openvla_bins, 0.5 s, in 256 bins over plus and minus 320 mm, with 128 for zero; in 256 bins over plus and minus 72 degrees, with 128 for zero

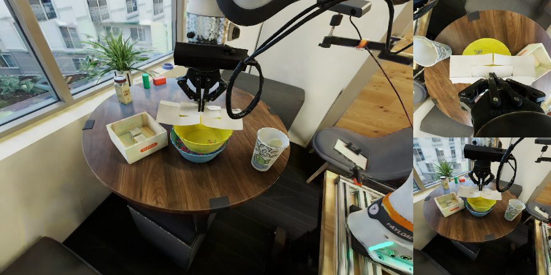R -15 -83 483, -9 75 65, -100 -6 -6, 4. Camera 413, 10 -74 -66

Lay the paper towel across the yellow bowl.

127 145 140 127 127 128 1
